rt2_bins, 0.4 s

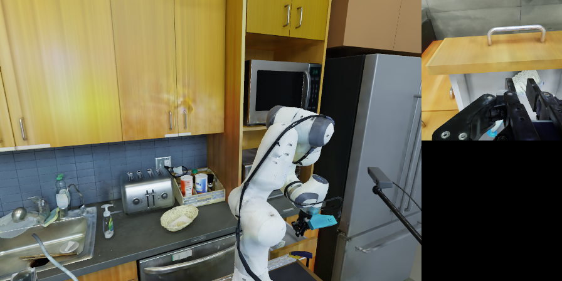R 189 -435 175, 27 -3 -96, 11 99 0, 21. Camera -545 410 899, 88 -42 -23, -43 -90 0

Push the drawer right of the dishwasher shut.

0 92 125 113 130 134 167 255
